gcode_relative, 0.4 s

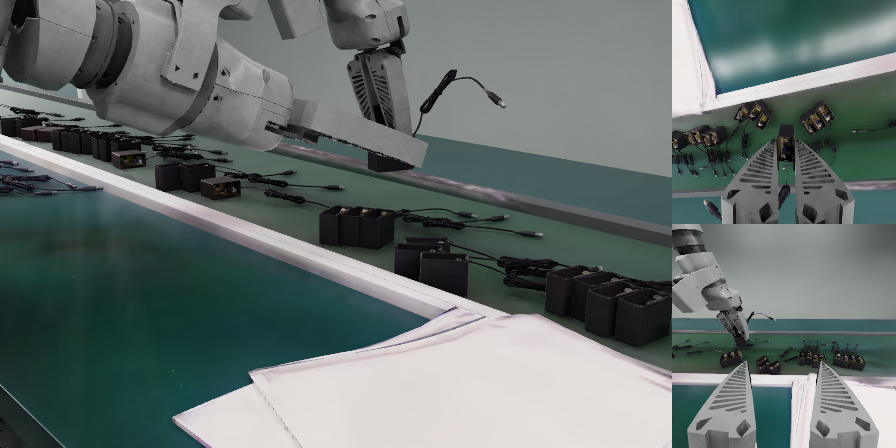R 342 -248 184, 93 3 -36, 3 -100 0, 119. L 539 -82 140, 24 -14 -96, 21 97 -9, 28. Camera -120 -776 303, 61 74 -26, 77 -64 0

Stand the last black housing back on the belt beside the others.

T2 G91 G1 X41.3 Y3.0 Z-14.9 A0.2 B0.2 C11.8 S11.8
